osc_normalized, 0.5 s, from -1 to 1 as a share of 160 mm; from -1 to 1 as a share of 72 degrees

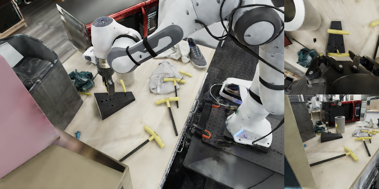R 640 201 126, 6 6 -100, -74 67 -1, 80. Camera 246 659 824, 26 -56 -79, -90 -43 0

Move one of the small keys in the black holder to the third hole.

[0.001, 0.002, -0.054, 0.000, 0.000, 0.000, -0.66]
